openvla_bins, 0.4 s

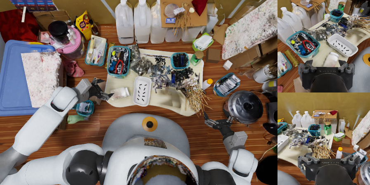R 398 93 966, -12 -65 75, 99 -12 5, 102. L -166 -29 1005, 49 -18 86, 61 77 -19, 91. Camera 1128, 0 -24 -97

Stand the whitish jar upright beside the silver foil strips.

128 128 128 128 128 128 255 148 127 141 101 93 164 224
